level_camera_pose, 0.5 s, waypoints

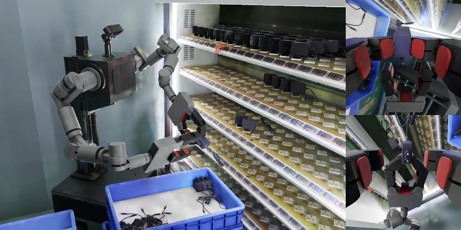R 95 683 1442, 70 12 70, -43 86 29, 106. L 144 692 1519, 44 48 -76, 37 -87 -33, 7. Camera 1076, 0 34 94, 100 0 0
R524671610570512570457586529106 L536673630544548424537413467007

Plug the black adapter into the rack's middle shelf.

L545665648562541433495417445000
